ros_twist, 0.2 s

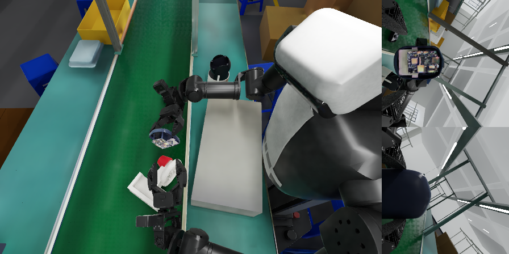R 427 -89 282, 13 96 23, 86 0 -50, 83. L 412 -21 258, 12 -97 22, -87 0 50, 92. Camera 311 245 922, 2 -52 -85, -100 -3 0

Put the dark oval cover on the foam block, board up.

right_twist: {linear: {x: 0.000, y: 0.000, z: 0.002}, angular: {x: 0.00, y: 0.00, z: 0.00}}
right_gripper: {position: 0.042}
left_twist: {linear: {x: 0.013, y: -0.099, z: 0.023}, angular: {x: -0.04, y: 0.00, z: 0.01}}
left_gripper: {position: 0.072}
